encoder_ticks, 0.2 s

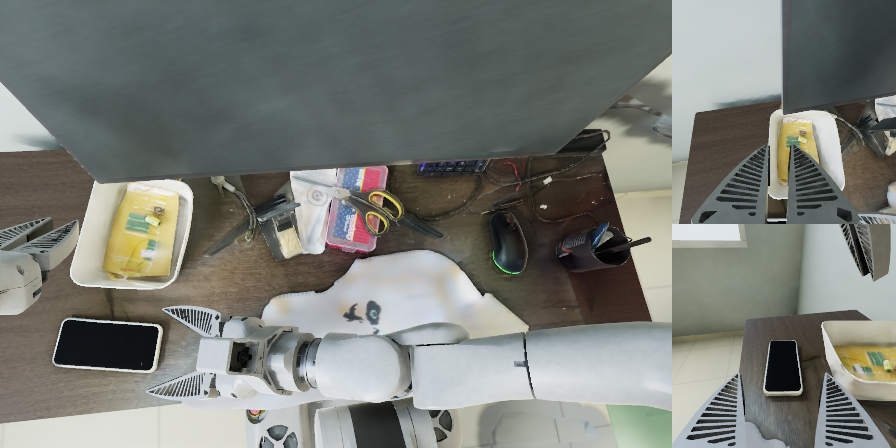R joints 12 -7 -124 -88 85 4 -5, 428 333 95, 16 83 -53, 98 -19 0, 101. L joints -78 83 162 -100 -95 39 1, 588 438 205, 57 -12 -81, -19 -98 1, 25. Camera 398 158 772, 28 -14 -95, -11 -99 11
2183,1964,632,1050,3017,2090,1987,101,1157,2991,3893,913,966,2494,2062,25

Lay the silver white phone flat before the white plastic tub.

done
